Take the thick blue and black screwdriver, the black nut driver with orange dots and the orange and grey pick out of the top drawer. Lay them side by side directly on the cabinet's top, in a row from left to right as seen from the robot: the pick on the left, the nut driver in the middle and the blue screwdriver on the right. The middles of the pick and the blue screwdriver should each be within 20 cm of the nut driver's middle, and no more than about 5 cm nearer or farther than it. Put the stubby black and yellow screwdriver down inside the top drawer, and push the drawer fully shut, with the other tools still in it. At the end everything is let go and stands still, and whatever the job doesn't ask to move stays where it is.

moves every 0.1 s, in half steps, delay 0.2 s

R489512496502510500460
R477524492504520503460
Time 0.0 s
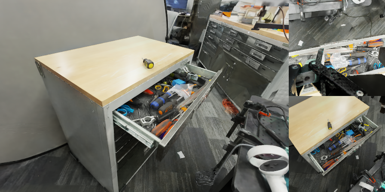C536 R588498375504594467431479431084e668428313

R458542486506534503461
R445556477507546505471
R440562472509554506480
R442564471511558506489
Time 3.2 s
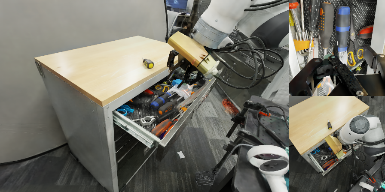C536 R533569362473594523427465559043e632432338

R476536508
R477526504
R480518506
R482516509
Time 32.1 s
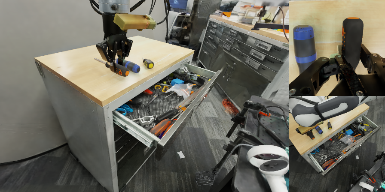C536 R480559363499600498438497422028e597464357

R492522513507498497490
R492524513507498497490
R492520513506500499490
R490514512
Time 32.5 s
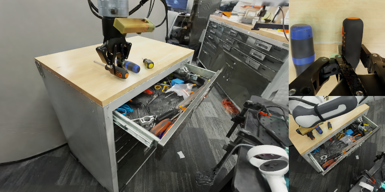C536 R480562364500600497439498421028e596466357

R490508512
R490506512
R488506512
R488506512
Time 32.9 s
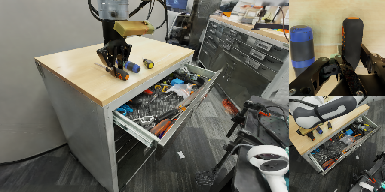C536 R480563364500600497439498421028e596466357

R490506510
R491506504
R493504503
R498502502
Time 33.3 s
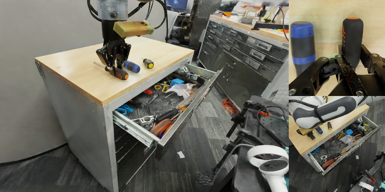C536 R479563365500600500440500420028e595467357

R500502500
hold
hold
R502502498
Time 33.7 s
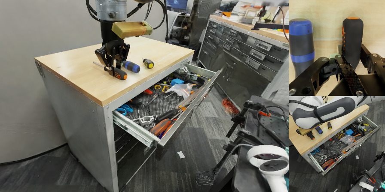C536 R478563365499600500439500421028e595467357

R502502498
R502502498
R502502498
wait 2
R502502498500498498516
R502502498500498498516
R502502498500498498516
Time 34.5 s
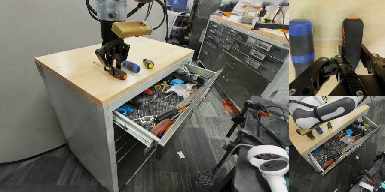C536 R478563365499600500439500421028e595467357

R502500500500500498510
R502496502
R501492504
R502492502
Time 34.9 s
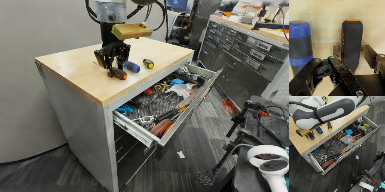C536 R479564365500600500439500421044e594468357

R502494502
R502496500
hold
hold
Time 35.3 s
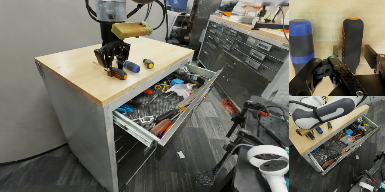C536 R478563365500600500439500421044e594468357

R505468497
R507438495500502500500
R524432478498520498494
R544438460499536496494
R562462442497548493495
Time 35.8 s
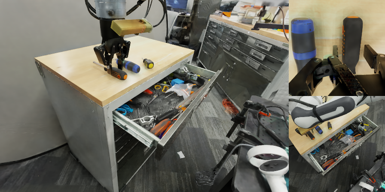C536 R479559365500600501437501422043e595466356

R575482435498552491500
R584496434498554489500
R587500437498556489500
R589500439500558492500
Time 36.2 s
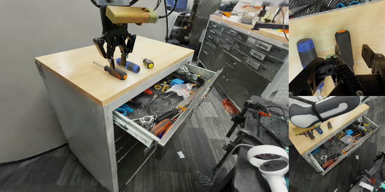C536 R484554357504600501420504440038e599459353

R590500444500558492500e552430461
R588500445499558494500
R585500449501558494500
R579506450501558494500
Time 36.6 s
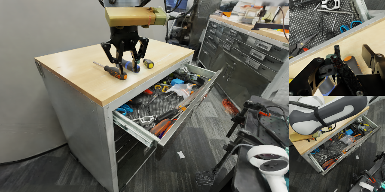C536 R495554348510599498407509464038e603453349

R575512449503558496500
R568522452501560496500
R565530455501560496500
R558540460501560496500
